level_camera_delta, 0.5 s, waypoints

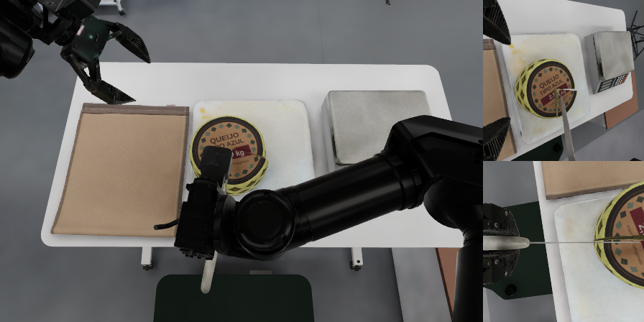R -46 677 94, 2 100 2, 99 -2 -14, 16. L -190 565 395, 63 76 -13, -20 0 -98, 94. Camera 866, 1 93 37, 100 -1 0

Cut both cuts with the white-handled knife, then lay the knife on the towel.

R497503503501501501484 L500500500500500500501
